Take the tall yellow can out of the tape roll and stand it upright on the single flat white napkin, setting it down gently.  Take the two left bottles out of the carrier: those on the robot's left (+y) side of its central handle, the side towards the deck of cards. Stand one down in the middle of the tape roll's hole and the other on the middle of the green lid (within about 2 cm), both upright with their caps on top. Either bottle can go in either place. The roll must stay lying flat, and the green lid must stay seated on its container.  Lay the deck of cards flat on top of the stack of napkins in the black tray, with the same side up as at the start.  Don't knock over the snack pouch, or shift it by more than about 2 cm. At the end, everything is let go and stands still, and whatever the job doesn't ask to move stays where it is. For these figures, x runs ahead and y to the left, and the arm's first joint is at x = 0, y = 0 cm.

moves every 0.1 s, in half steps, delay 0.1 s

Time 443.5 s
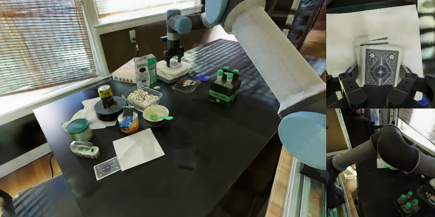C537 R513611510500600500584500555074

R500498500500500500511
R500498500500500500506
R500482500
R500464500
R500430500
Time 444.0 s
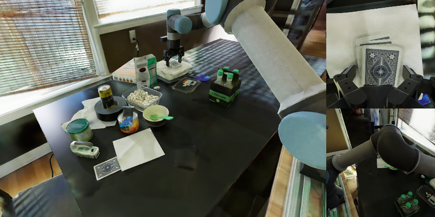C537 R513610510500600500584500555085

R499406502
R499378504
R499368504
R493368480
R487376456
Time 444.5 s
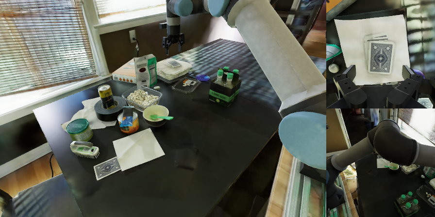C537 R513589510500600499584500555085

R481398433
R480414425
R486450449
R492470477
R497488501
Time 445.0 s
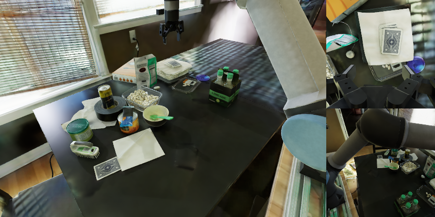C537 R510572497500600500584500555085

R498492499
R498492499
R498492499
R498492499
R498494499
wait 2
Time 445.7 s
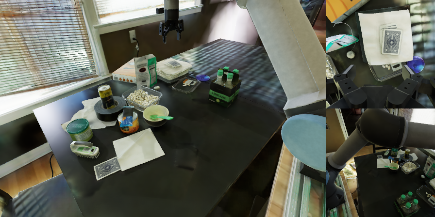C537 R510571497500600500584500555085

hold
R473500487
R401502446500498500500
R307506385500494500500
R232512317500492500500
R311514363
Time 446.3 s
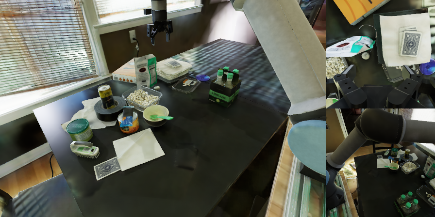C537 R488570485500600501582500557085

R306516333498496499500
R295518295498494499500
R321518316498494499500
R353518322498494499500
R378516334
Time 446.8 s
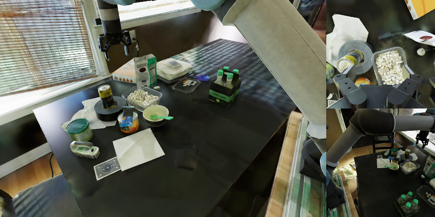C537 R444571445499600501580500560085

R378516329498496499500
R448514419
R488514480
R500512500
R500512500
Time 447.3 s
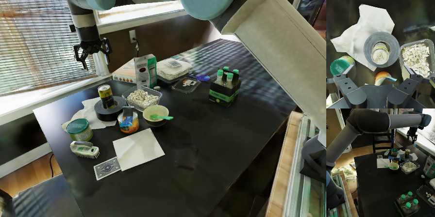C537 R428572422499600500579500562085

R500510500
R500512500
R500508500
R500506500
hold
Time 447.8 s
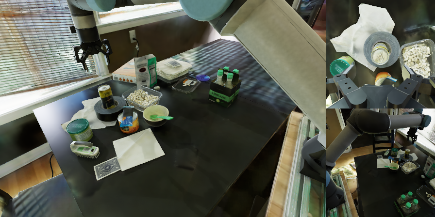C537 R428573422500600500579500562085

hold
R499542502
R496628505
R501706503
R505692498
R508604497
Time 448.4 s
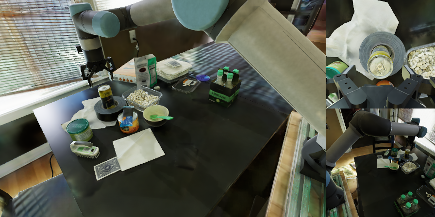C537 R428597422500600500579500562085

R503528499
hold
hold
hold
R500500500500500500460
R500498500500500500460
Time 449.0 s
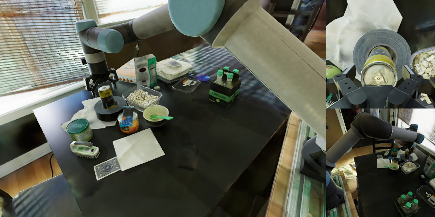C537 R428605422500600500579500562083

R500498500500500500460
R502498501500500500460
R500498500500500500460
R500498500500500500460
R500498500500500500460
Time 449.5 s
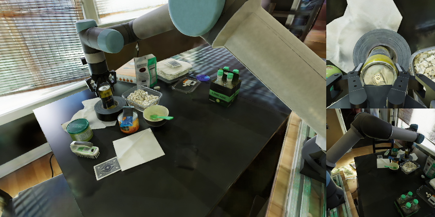C537 R428605422500600500579500562054

hold
R500484500
R500468500
R500440500
R497418501
R502394501
R504382500
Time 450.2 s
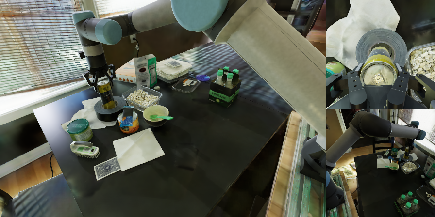C537 R429596421501600499579500562054

R523390490
R539406483
R534444485
R515470495
R499488502
